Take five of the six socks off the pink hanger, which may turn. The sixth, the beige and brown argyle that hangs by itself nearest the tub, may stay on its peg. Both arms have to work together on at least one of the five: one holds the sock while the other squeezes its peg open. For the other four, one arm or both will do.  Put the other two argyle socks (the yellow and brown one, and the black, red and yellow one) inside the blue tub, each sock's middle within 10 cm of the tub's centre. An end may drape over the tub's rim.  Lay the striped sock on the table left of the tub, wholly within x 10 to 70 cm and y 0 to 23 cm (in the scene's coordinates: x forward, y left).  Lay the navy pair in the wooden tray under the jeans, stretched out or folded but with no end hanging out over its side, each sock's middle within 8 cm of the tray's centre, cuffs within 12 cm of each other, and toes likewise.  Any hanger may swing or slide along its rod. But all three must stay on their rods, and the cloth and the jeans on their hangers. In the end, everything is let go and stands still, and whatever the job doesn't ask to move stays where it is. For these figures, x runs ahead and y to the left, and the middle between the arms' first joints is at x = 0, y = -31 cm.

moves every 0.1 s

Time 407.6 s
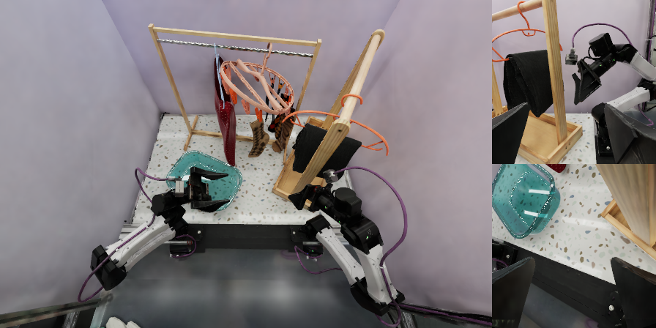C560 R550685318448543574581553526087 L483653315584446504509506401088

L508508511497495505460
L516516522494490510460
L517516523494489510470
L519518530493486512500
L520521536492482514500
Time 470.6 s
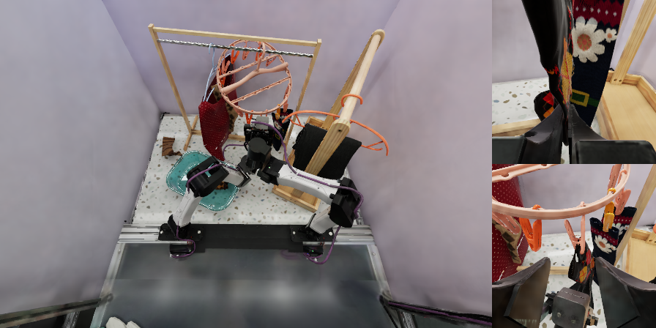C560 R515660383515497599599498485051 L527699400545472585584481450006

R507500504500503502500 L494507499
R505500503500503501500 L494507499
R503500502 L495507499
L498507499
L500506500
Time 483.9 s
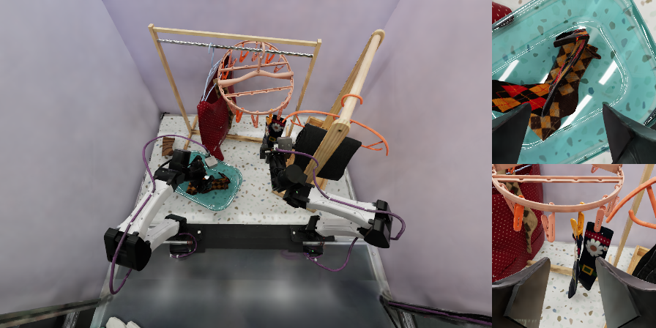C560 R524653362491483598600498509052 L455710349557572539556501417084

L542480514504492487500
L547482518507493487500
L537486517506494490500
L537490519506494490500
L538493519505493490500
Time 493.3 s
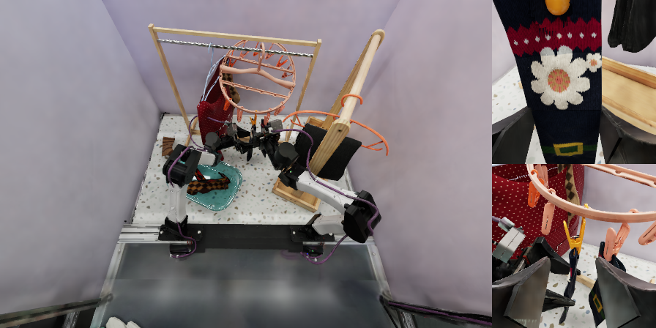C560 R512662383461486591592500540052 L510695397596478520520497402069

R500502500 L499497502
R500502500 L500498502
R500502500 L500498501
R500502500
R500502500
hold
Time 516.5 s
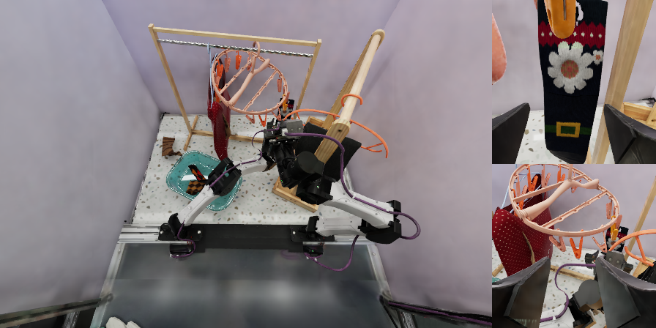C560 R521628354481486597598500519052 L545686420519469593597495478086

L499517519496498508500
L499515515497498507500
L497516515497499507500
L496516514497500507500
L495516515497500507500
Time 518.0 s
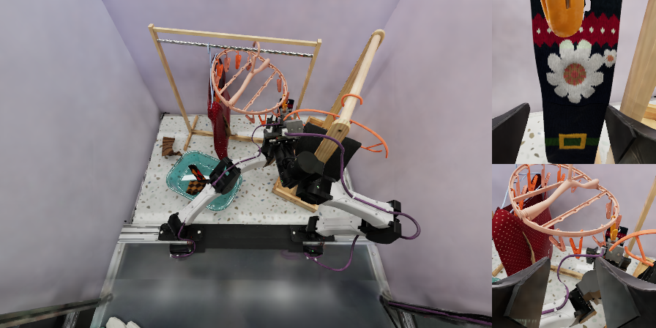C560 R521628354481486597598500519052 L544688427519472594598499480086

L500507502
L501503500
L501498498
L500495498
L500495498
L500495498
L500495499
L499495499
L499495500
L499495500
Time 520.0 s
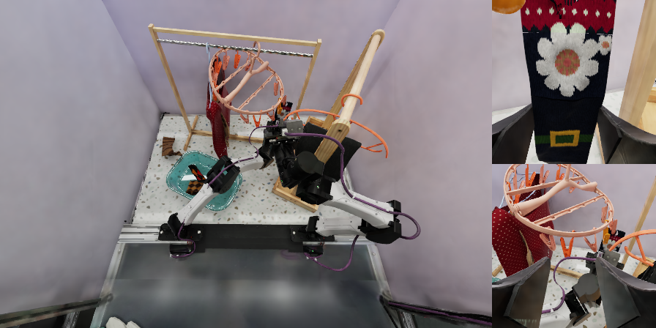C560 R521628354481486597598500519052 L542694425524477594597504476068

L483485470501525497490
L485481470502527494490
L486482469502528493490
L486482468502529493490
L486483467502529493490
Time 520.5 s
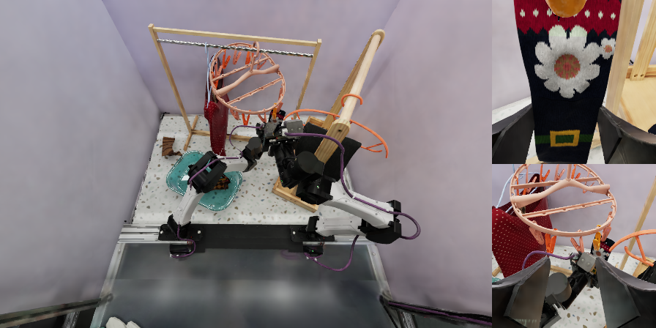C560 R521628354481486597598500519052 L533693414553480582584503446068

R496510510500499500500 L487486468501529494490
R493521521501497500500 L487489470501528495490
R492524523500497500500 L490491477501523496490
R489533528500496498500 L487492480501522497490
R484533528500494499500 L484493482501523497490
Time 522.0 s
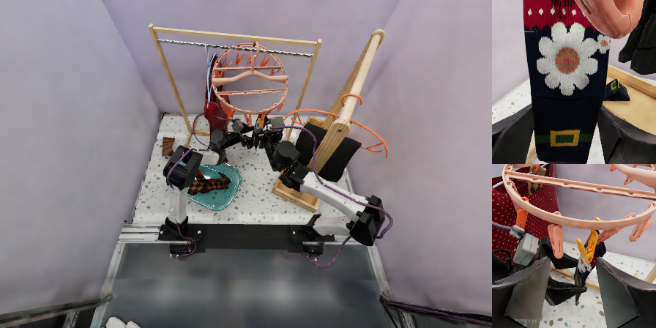C560 R514652378470487594595499530052 L515688402592475531532499405068

R497514513 L490502489499510500490
R497516513 L490503492498508500490
R498516511500499500500 L491503493498507500490
R500513510 L493504494498506500490
R501513510500499501500 L493505496498505500490
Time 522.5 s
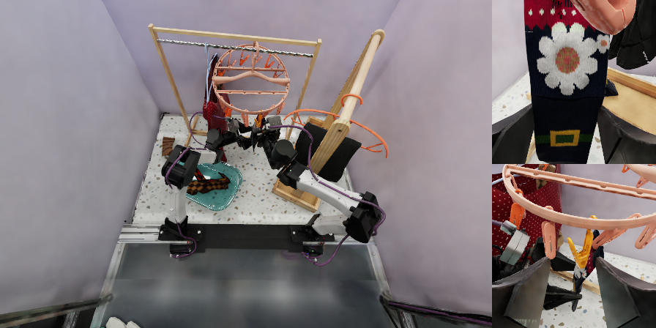C560 R512655381468487594595499532052 L513688399594475523524500403068

R501513510 L493505497498505500490
R501513510 L493506498497504500490
R501512507 L495507499497503500490
R502510505 L497507501497502500490
R503508504 L498508502
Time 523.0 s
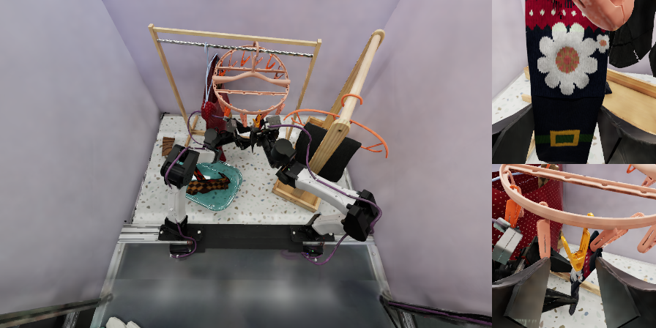C560 R511656383467486593594499534052 L511687398595475518518500402068

R503508504 L498508503
R504509504 L498508504497499500490
R503508503 L498508504497499500490
R502505502 L499509504
L500508503
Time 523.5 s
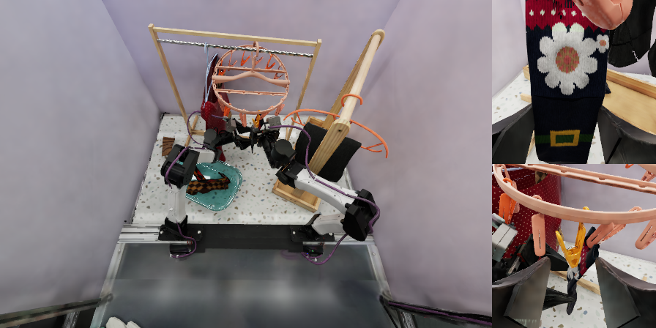C560 R512658384467487594594500533052 L511687398595474517518499402068

L500506503
L500502502
hold
hold
hold
L494505501
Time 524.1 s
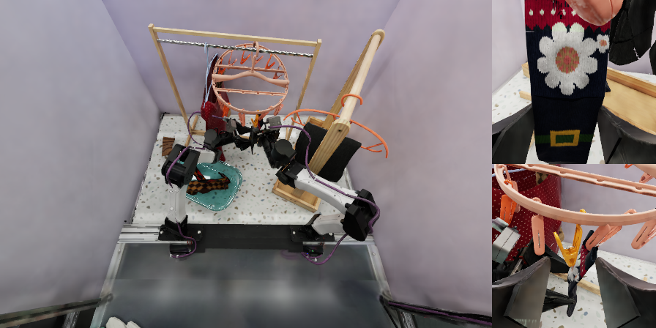C560 R512658384467486594594500533052 L511689398595475518518498402068

L490508500500500501490
L487511499
L490512497
L492514493498502502490
L494515491498503503490
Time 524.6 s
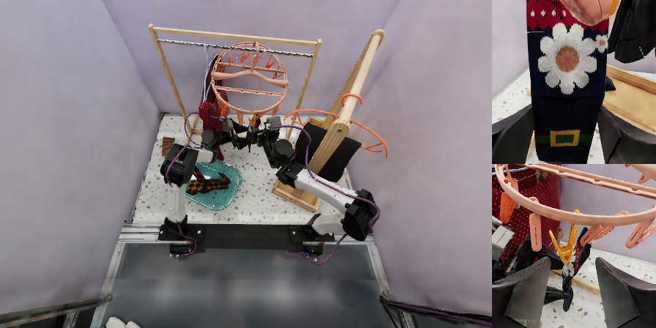C560 R512658384467486594594500533052 L507689400595475520520499402068

L493516490498503503490
L492515491498503503490
L492515491499502503490
L493514491499503502490
L496513491499503502490
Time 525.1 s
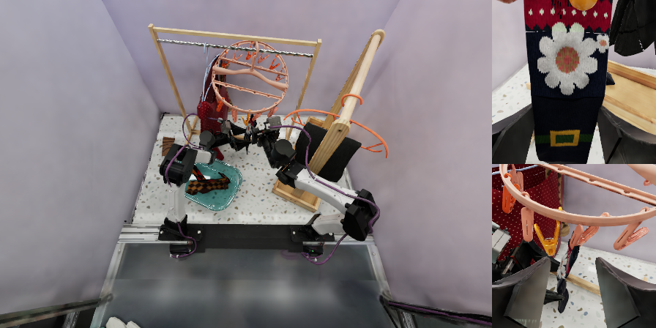C560 R512658384467486594594500533052 L504692400595476520520498402068

L498510492499503502490
L500510492498503502490
L500510492498502502490
L500510492498502502490
L500510492498502502490
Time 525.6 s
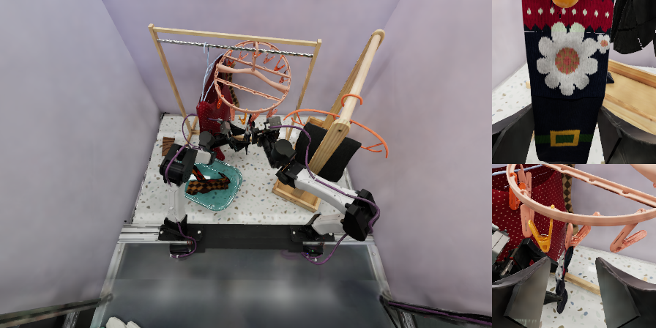C560 R512658384467486594594500533052 L503693399595477519519498402068

L500507494
L501503496
L500501497
L500500498
hold
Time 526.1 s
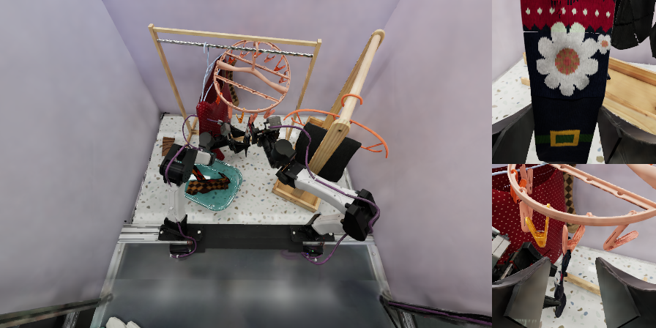C560 R512658384467486594594500533052 L503695398596478518518497402068

hold
L500498500
L500498500
R496506509499497503500 L500498500
R493512519497494507500 L500498500
R488517527496491511500 L500498500
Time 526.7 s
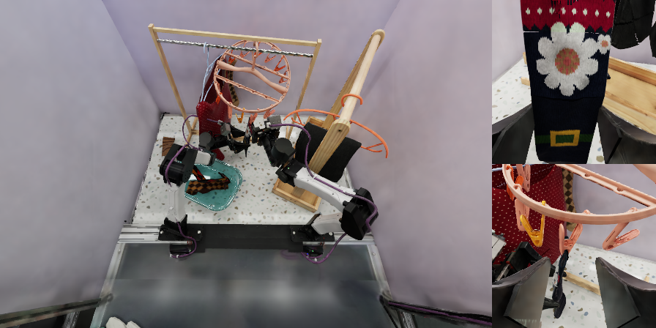C560 R513661388467489594594502534052 L503695398596478518518497402068

R484515528496489513500 L500498500
R484503517499490512500 L501498500
R483489514502492511500 L501498500
R484478513504494510500 L500498500
R485474516505495509500 L500498500
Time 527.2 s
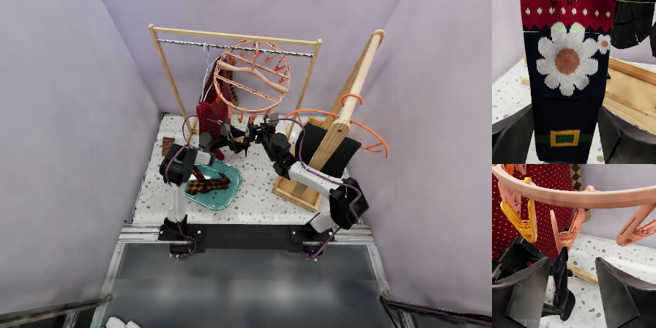C560 R509670395461494592591511539052 L503695398596478518518497402068

R489474513505497507500
R491475510506498506500 L500498500
R492475508506498506500
R492475510506498505500
R492476511505498505500
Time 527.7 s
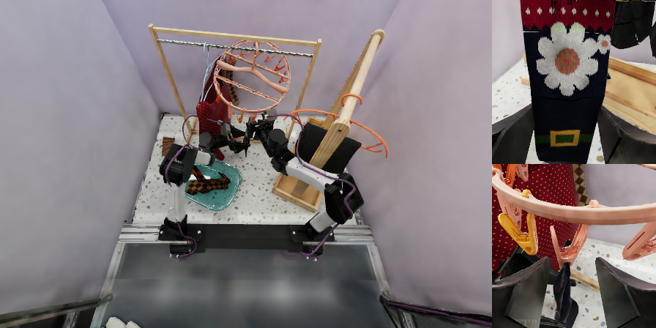C560 R507669399460493591590513541052 L503695398596478518518497402068

R493475511505499505500
R492476510505499505500 L500498500
R493478507505499504500 L500498500
R495480505504499504460 L500498500
R496480503504499504460
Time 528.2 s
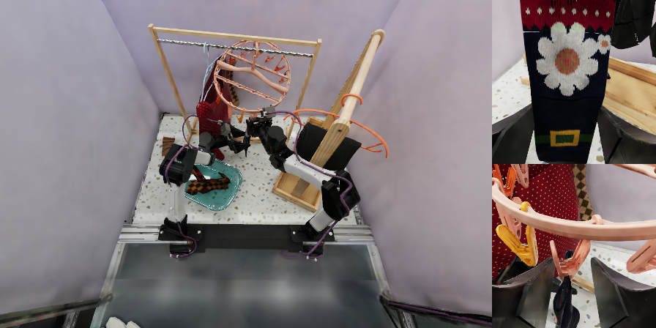C560 R505668402460492591590513541041 L503695398596478518518497402068

R497479502504499504460
R497479503505500503475
R497479502505500503476
R497480502505500503476
R499481500505500503490
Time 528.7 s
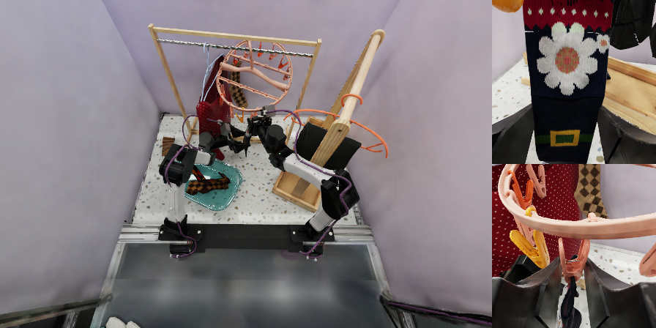C560 R505667403460491591590515541022 L503695398596478518518497402068

R499483499505500502478
R500486499504500502480
R500492499503500501481
R501495499502500501481
R500496499501500501481
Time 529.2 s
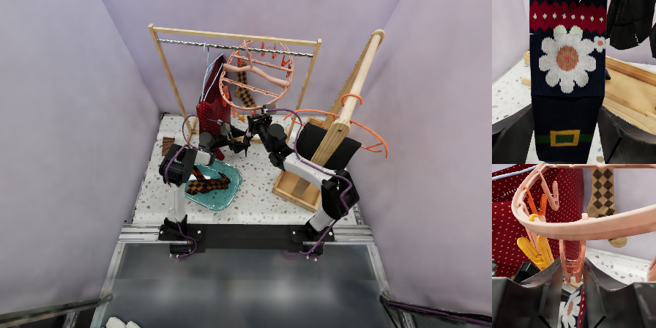C560 R504664403459488591589515542020 L503695398596478518518497402068

R501497499
hold
hold
hold
hold
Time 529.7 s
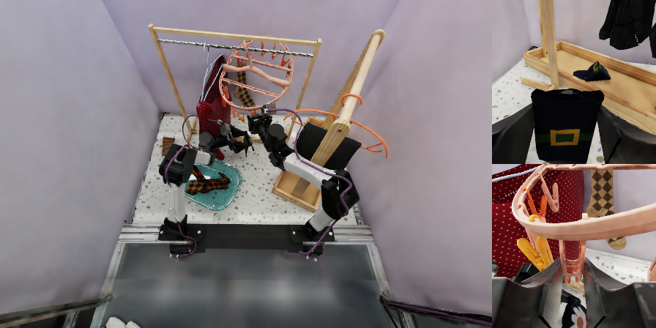C560 R504664403459487590589515542020 L503695398596478518518497402068

hold
R500499499500500500532 L503501492499500506490
R500499499500500500532 L505501484498499513490
R501499499500500500530 L504501485497499512490
R501502500 L503500488498500509490
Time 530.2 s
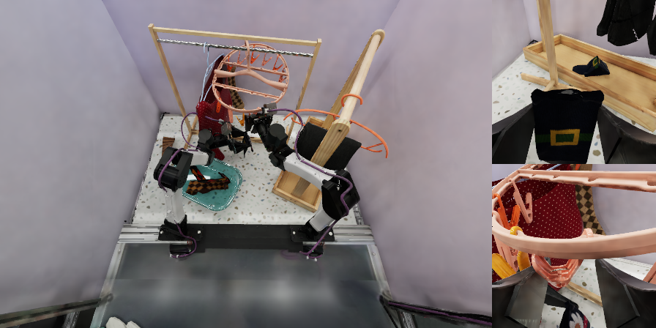C560 R504662403459485590589516543051 L503691395597484519519500402068

R507508486 L504509495498500505490
R511513473498500498500 L502520499495500505490
R515516467497500498500 L502517499495500503490
R514510463498502496500 L502515499495500503490
R510504464499505495500 L502512498496500502490
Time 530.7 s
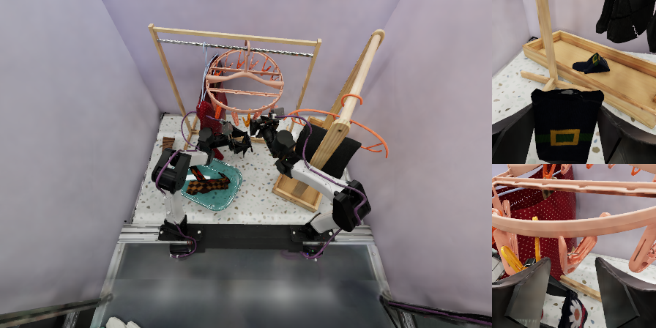C560 R509656393460480590589516543051 L503693394597488519519499402068

R507507467498506493500 L502510498497500501490
R505505472497508490500 L506504494497499506490
R505503478496511487500 L509498490497498510490
R503501482496513486500 L511492487497498514490
R502504489496511487500 L507482488500498511490
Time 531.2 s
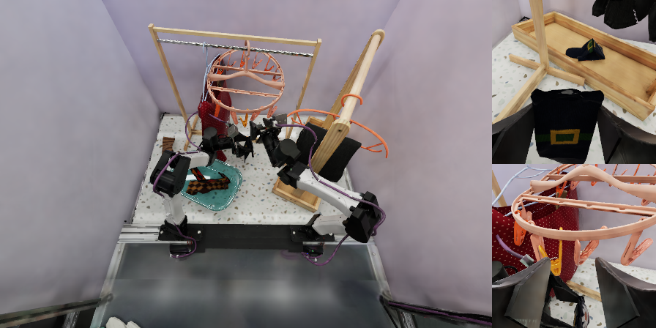C560 R510646380466476591592512537051 L507697390598500519519494402068

R505497487497511488500 L505478490501498512490
R508494484497511488500 L506480492500497513490
R507488478497511488500 L508481490499497516490
R504493483497509489500 L507481490500498512490
R510497481495508489500 L506482491502500513490
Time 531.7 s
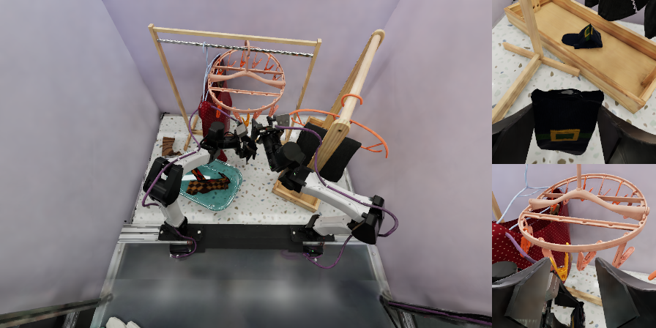C560 R512634372475474593596508528051 L510694386596517521522495403068

R512503479493507488500 L506485493503501513490
R512503472491506488500 L509485493503502515490
R509505478493505489500 L508483493504502511490
R511505478492505489500 L508486493505504511490
R511510478491505488500 L507491495506505512490
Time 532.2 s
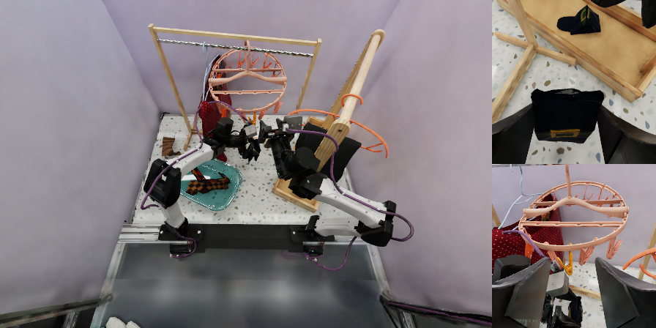C560 R519626361480476595597508523051 L514693383593533518519500402068

R510509472490504487500 L510490496507507513490
R508510478492503488500 L510491498507506510490
R504515490493503488500 L513499497506507514490
R498521501494503487500 L515503495506509518490
R490525505495502487500 L520500495508511521490
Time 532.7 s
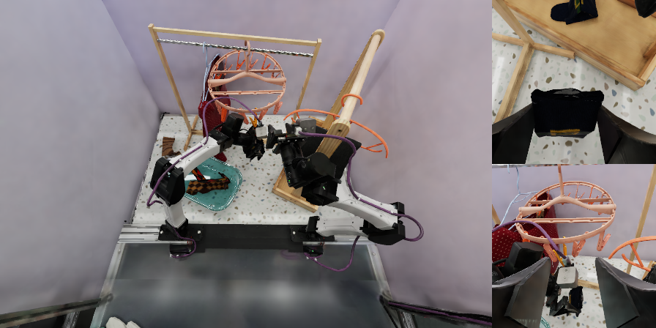C560 R524621353482480596597509520051 L520692381587548513509511401068

R488524505496501487500 L521500492509512523490
R487523504496500488500 L518502492510512523490
R486523505496500488500 L515502494510512524490
R489520504496500490500 L509505495512513521490
R491516503497500492500 L505507495513516518490
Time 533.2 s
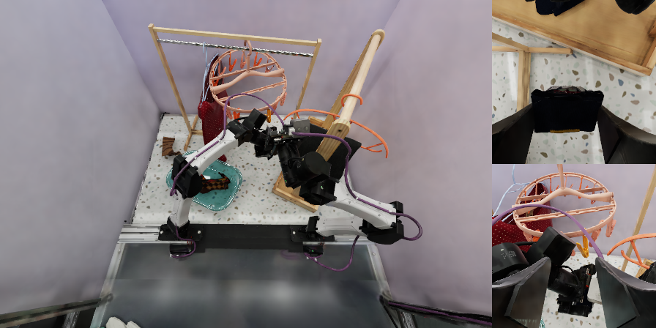C560 R523625354481484597598503519051 L530692378573567508488524404068

R495511501498500495500 L499508496515518514490
R499505500 L500503500516520510490
R502500499 L503499502518521506490
R503499498 L506496502519523504490
R502499499 L508496502519524503490
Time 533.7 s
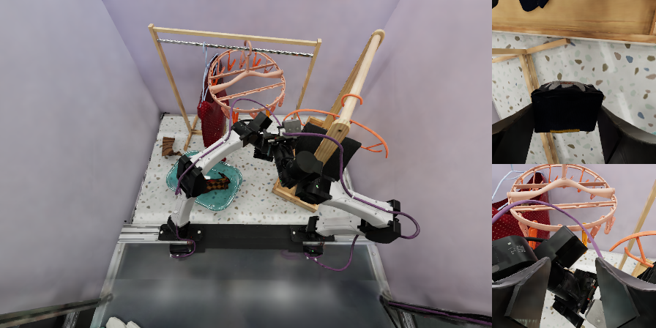C560 R521628354481486597598498519051 L530695376565576505462538416068

L510497502519524503490
L510498502519524503490
L511498502519524504490
L510498502519524504490
L510499502519524504490
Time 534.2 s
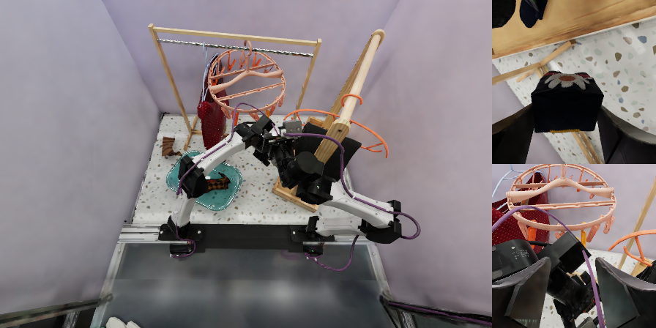C560 R521628354481487597598498519051 L533696376561579503438550440068

L510498503519524503490
L510497502519524503490
L512500502518524503490
L513502501518524503490
L524510503513520496490
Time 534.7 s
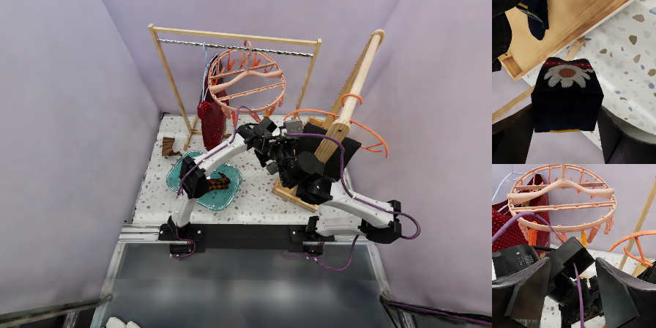C560 R521628354481486597598499519051 L535696376558581504423557471068

L534516506509516489490
L536516507504511486490
L544515509502510482490
L549511509502510479490
L545505508502509479490
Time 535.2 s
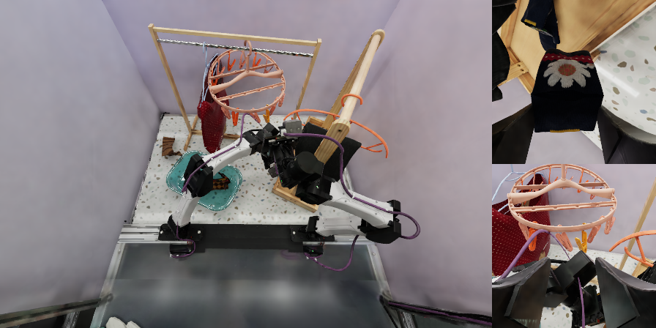C560 R521628354481486597598499519051 L544705378565576501425564483068

L547508507502508479490
L548508508502507479490
L547506508502506480490
L548509509501503481490
L548509511501500481490
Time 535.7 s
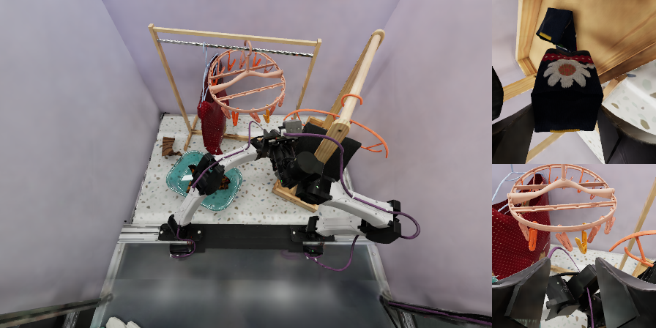C560 R521628354481486597598499519051 L558715381576565499436576489068

L544502511501499482490
L544496515500496483490
L542487517500493485490
L538485519499491487490
L527486514499492490490
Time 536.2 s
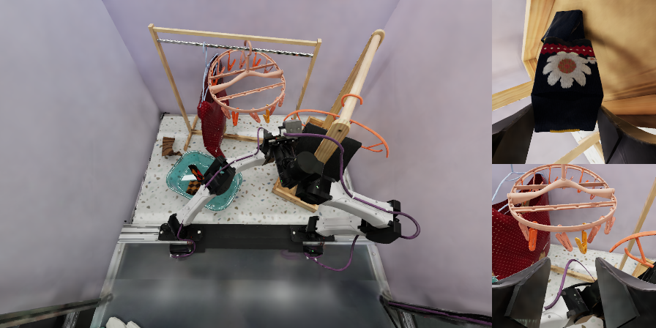C560 R521628354481486597598499519051 L572722385582556503445582485068

L521489512498492492490
L518488512498493492490
L519487514499493492490
L517489512498494493490
L515491509498494494490
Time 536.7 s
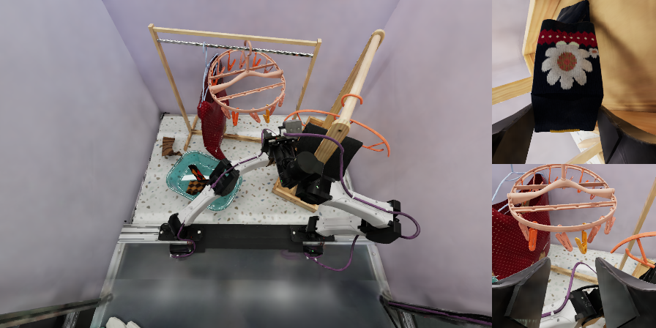C560 R521628354481486597598499519051 L577722388584554509449584481068

L513492507498495494490
L512492507498495495490
L512493507498495495490
L511492506498496495490
L507492504498497496514
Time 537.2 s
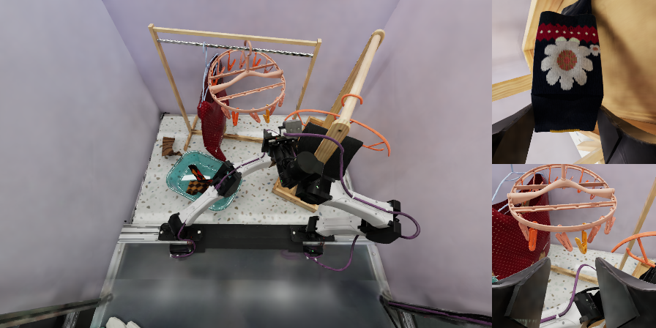C560 R521628354481486597598499519051 L580723390584552512451584478068

L505490503498498496511
L505489502499499496511
L505488502499499495500
L505489502499499495500
L504490502499499496500
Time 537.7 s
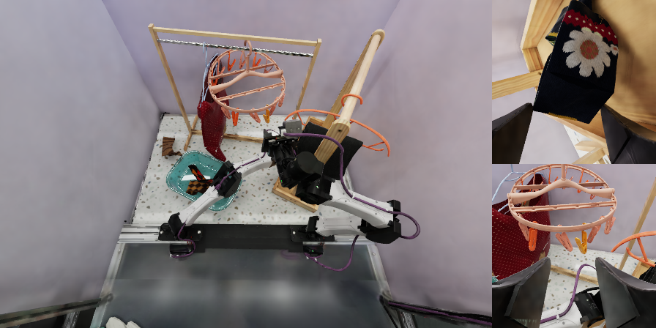C560 R521628354481486597598499519051 L580723390584552513451584476079

L505490502500500496500
L504492501501500497500
L502496500
hold
hold
